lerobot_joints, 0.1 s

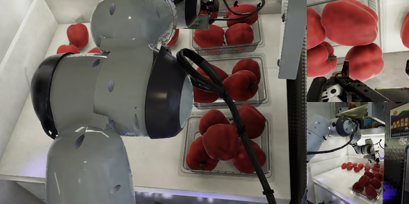R joints -15 34 4 -92 -7 154 7, 789 -166 126, 45 -10 -89, 25 97 1, 87. Camera -34 -200 848, 57 18 -80, 1 -98 -21
{"j1.pos": -15.3, "j2.pos": 34.4, "j3.pos": 3.9, "j4.pos": -92.2, "j5.pos": -7.0, "j6.pos": 154.1, "j7.pos": 6.6, "grip.pos": 100}

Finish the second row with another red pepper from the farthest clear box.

{"j1.pos": -15.2, "j2.pos": 35.7, "j3.pos": 2.9, "j4.pos": -89.8, "j5.pos": -8.4, "j6.pos": 155.1, "j7.pos": 5.7, "grip.pos": 100}
